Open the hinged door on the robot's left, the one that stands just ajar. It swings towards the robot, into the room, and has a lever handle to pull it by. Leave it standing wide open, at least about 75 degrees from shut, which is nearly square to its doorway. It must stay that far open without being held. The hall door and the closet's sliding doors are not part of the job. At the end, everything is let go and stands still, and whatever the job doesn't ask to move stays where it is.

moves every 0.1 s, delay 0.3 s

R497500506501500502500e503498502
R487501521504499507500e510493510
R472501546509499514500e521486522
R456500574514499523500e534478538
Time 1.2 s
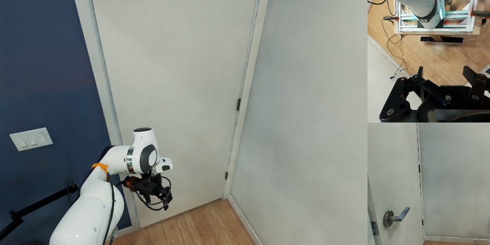C536 R475710389513595471414526545088e448632291

R443497599517502531500e546473557
R438495620518506536500e552472577
R455496593511506527500e541478566
R458499604510510528500e539483580
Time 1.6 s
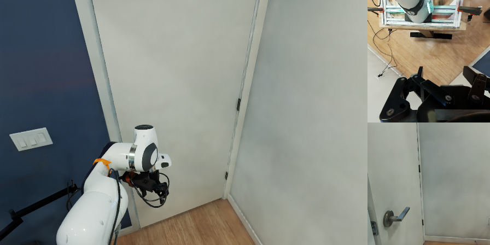C536 R467710401502598482412510546088e452630296

R460503619511515528500e535490591
R462509640513522530500e531498604
R475510607507518522500e521502584
R485522610505521519500e514510589
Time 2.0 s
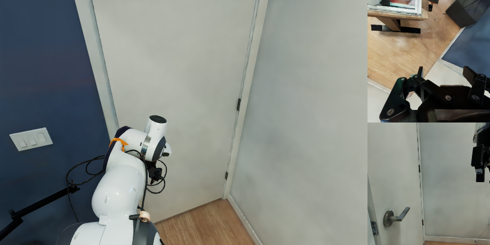C536 R453709430472596499417476550088e464624313

R493531613505525516500e506518590
R500539620507529514500e500526592
R507549613505529510500e493532589
R512552598504526506500e488534580
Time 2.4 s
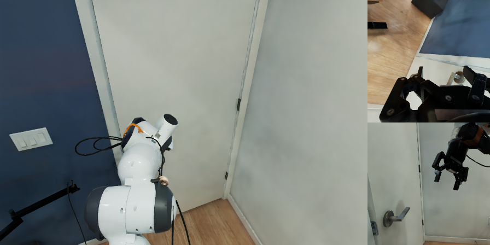C536 R446714462452586517436452560088e470624336

R513545578503522503500e486532564
R510530556502516502500e488525544
R506512535502510502500e492515525
R503500521501506502500
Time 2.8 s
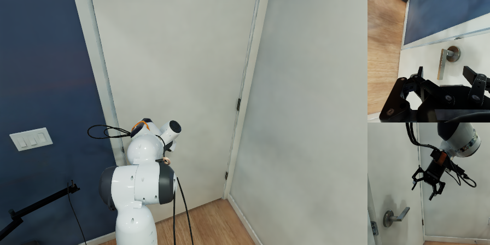C536 R447726489450580534457443570088e470630357

R501493512501504501500
R500492508501503501500
R499493506501503501500
R500495505
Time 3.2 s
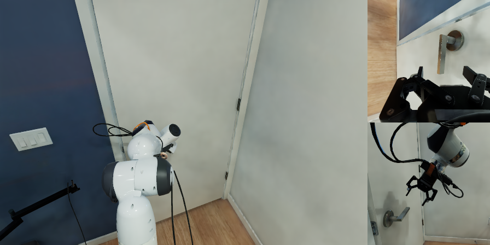C536 R450735501454579540466442574088e467636367

R500496504
R500498502
hold
hold
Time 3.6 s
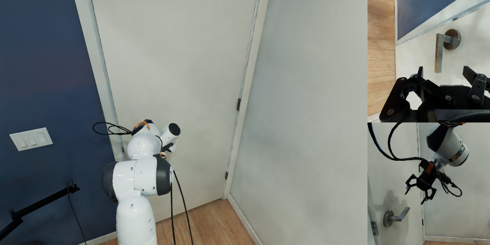C536 R450734502454579542467442574088e467636368

hold
hold
R492512503500500500469
R483523506500500500469
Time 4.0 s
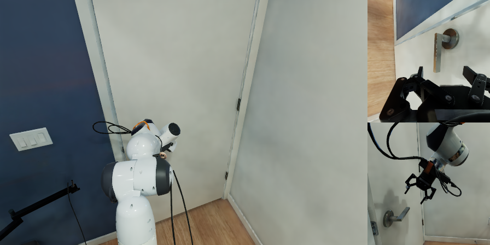C536 R450733502454578542469441575088e466636368

R475537511500499500471
R470546516500499499482
R473543518501498499492
R479536520
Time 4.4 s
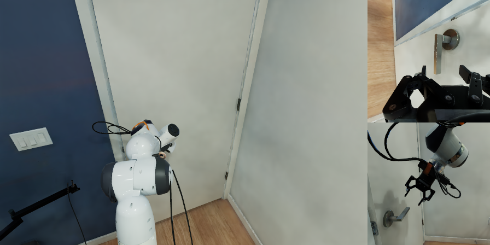C536 R448736503454578542470441575070e465637369

R488522516502497499460
R495510512502497500460
R499501508502498500460
R500498505502498500460
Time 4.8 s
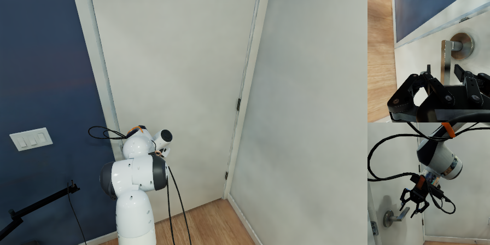C536 R440748506455579541470443576055e462643375

R501499502502498500468
R501502500501498500477
R501502500501498500477
R501502500501498500477
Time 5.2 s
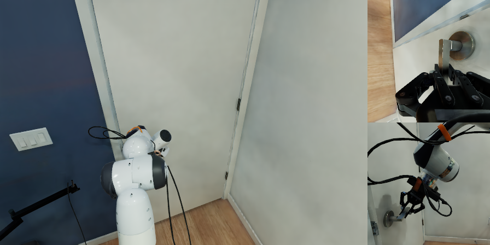C536 R439749508455579542470442576024e462645378

R501502500
R501502500
R501502500
R501502499
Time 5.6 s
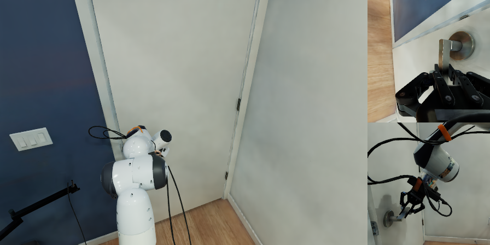C536 R439749508454578542470442575024e462645378

R506502491500497499490
R510502483500496499490
R520502465500493499490
R530502447499491499490
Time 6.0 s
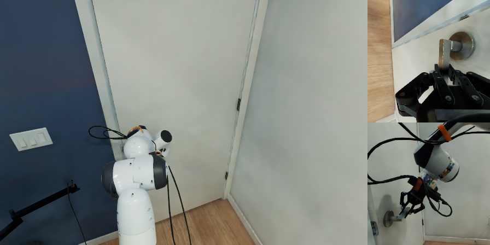C536 R439749508454578542469441575024e462645378

R544502426498488499490
R556502411498486499490
R566502403498485499490
R572502400498485498490
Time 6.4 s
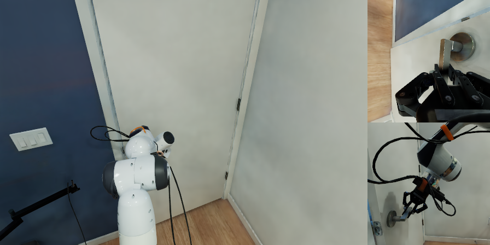C536 R441749504451577541464439571024e464642375

R577502403499485498490
R580501409499485497490
R582501416499486496490
R583501422499486496490
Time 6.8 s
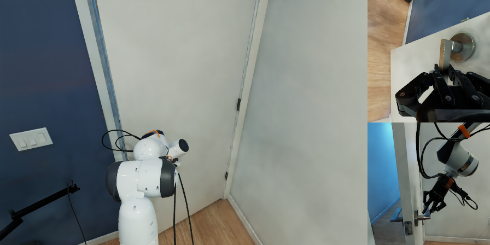C536 R454749482443576532455439565024e471635365

R579501432499488496490
R576501440499489496490
R565501453499492496490
R555501464499494496490
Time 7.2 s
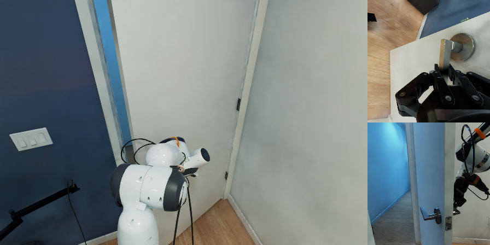C536 R475749458438576521444439556024e478630355

R540501477499496496490
R527500487498498496490
R515500496497499496533
R507500501497500497533
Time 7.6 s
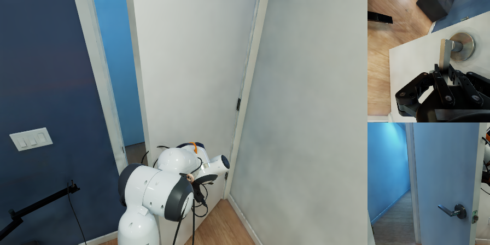C536 R494749443437576516438438548024e482629351

R503500503497501497533
R501501502496501497524
R500501500496501498514
R500501500496501498505
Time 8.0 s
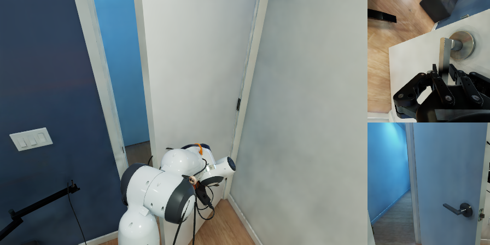C536 R499749440437576515436438546038e483629350

R500500499496501498500
R501500499496502498500
R501499499497502499500
R501499499
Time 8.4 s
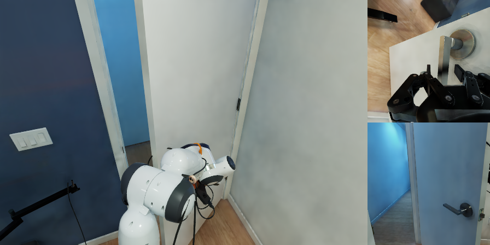C536 R499749441438577515435439546057e483629351

R501498498
R501499498
R500499499
R509481494500500499500
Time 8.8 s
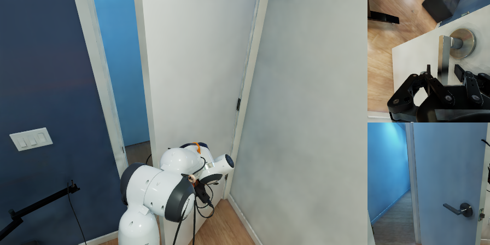C536 R499749441439578513435442549057e483629351

R518464489500500497500
R518439474499500489500
R512418460499500482500
R491409444498500474491
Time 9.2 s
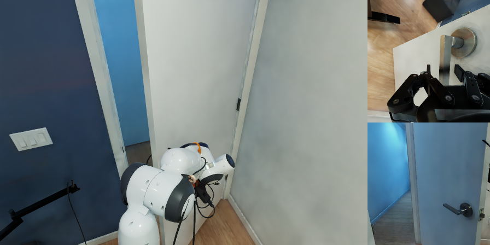C536 R501749440441579513434443550057e483628349

R471409431498501468491
R452420420498501464475
R444431414498501462483
R437444414498499459464
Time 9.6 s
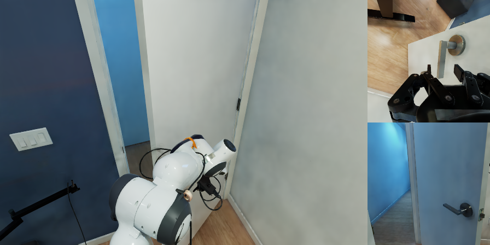C536 R509733434455589509426457551055e480624335

R436453417498498458475
R428464439498494457471
R421471460498491456478
R418481495497486457488
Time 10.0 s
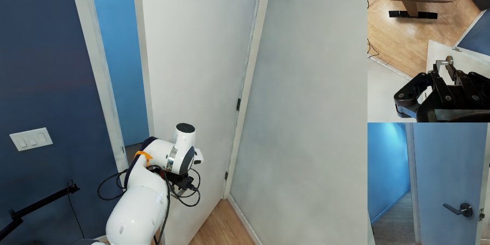C536 R491705412495600505414494550027e466629294

R418487522495484458500
R431494553493483461500
R440498576491483463500
R470504595489486469500
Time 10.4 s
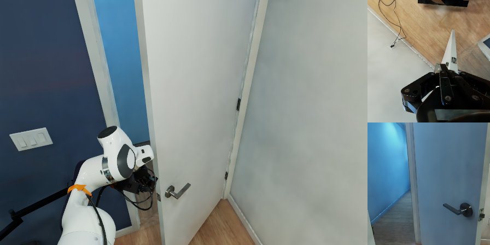C536 R467695402539592509415532542001e455638278

R494509606488489475500
R519511596489494484500
R533513581490498492500
R525511550492500498500
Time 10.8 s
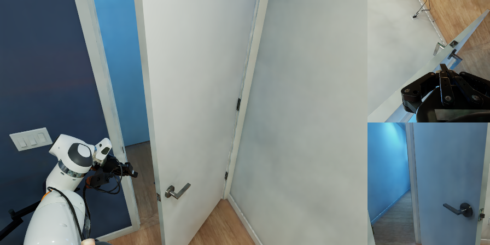C536 R451690420572567520430566527001e449631296

R511508525494501500500
R499504508495500500500
R495501498496500499500
R496501495497500498500
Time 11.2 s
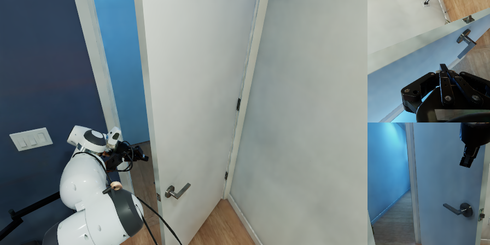C536 R460693444578560520437575521001e452625322

R498502495497501498500
R500503496497501499500
R502503499
R503503501
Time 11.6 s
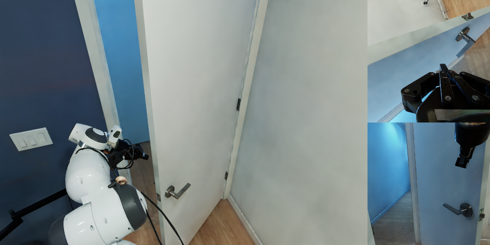C536 R458693445578560519437575520001e453625325

R502502502
hold
hold
hold
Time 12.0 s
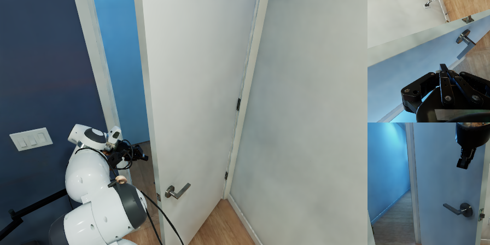C536 R459693444578560517438576519001e453625326

hold
hold
hold
hold
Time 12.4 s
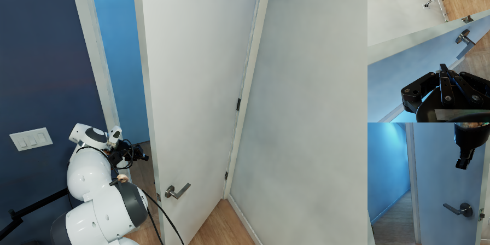C536 R459694444578560517437576519001e454625327

R512499501
R523499503
R534499502
R540500500
R539501493
R535500486
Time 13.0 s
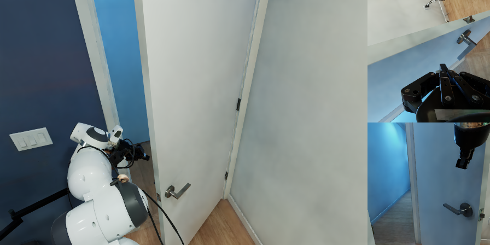C536 R461693445578561516437576518001e454625326

R535500476501500499500
R535500468501502499500
R543501459500504500500
R555501449499506500500
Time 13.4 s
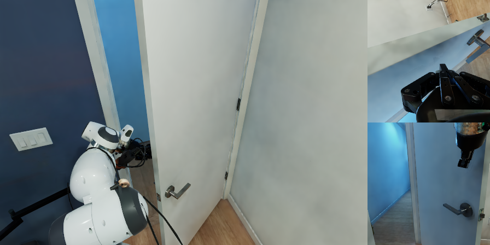C536 R472693444578560514438576518001e454625323

R568501441499509500500
R576501438499510500500
R579502439499509500500
R578502442499509501500
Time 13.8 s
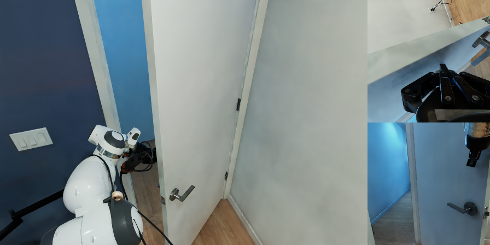C536 R483693437580559512440577519001e452625315

R576502447500508501500
R575502453500507500500
R575503459500506499500
R575504462500506499500
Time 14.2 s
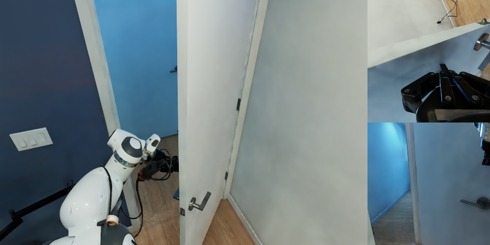C536 R505693422581559500443579523001e450627305

R576505466500506500500
R577505468499506500500
R578505471499506500500
R579506475499506500500
